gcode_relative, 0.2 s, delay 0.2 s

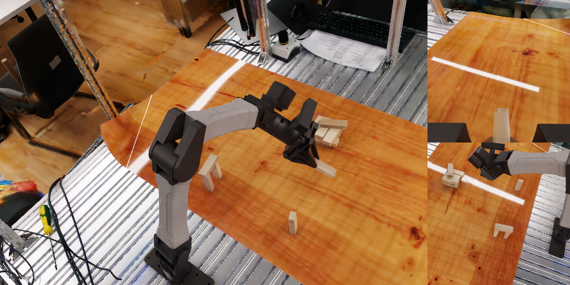R 423 -145 93, 24 -79 -57, -95 -30 2, 20. Camera -165 -516 1002, 41 53 -74, 63 -76 -19

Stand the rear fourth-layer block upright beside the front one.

G91 G1 X-21.9 Y-15.7 Z0.0 A5.2 B2.1 C-0.2 S13.0
